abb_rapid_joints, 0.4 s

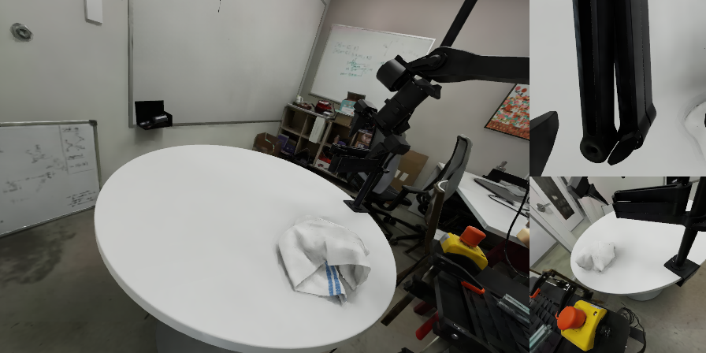R joints 42 130 127 -64 1 94, 398 352 267, 30 25 -92, -73 -56 -39, 86. Camera -250 537 371, 91 7 -42, 20 -94 27
MoveAbsJ [41.6,129.8,127.1,-64.3,0.5,93.6], vmax, fine, tool0;
g_MoveTo 86.0;

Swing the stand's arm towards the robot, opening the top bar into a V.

MoveAbsJ [41.9,130.8,128.4,-65.1,0.3,94.3], vmax, fine, tool0;
